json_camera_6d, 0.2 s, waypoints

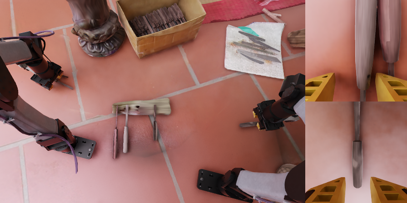R 412 74 670, 9 34 93, 13 93 -35, 24. L -432 -89 759, -17 28 94, 45 -83 33, 42. Camera 709, 3 -35 -94
{"right": {"position": [0.412, 0.074, 0.670], "rotation": [0.987, -0.156, -0.040, 0.132, 0.926, -0.354], "gripper": 0.024}, "left": {"position": [-0.432, -0.089, 0.759], "rotation": [-0.875, -0.484, -0.015, 0.452, -0.828, 0.333], "gripper": 0.042}}

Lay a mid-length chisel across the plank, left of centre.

{"right": {"position": [0.412, 0.074, 0.670], "rotation": [0.987, -0.156, -0.040, 0.132, 0.926, -0.354], "gripper": 0.023}, "left": {"position": [-0.432, -0.089, 0.759], "rotation": [-0.875, -0.484, -0.016, 0.452, -0.828, 0.332], "gripper": 0.042}}
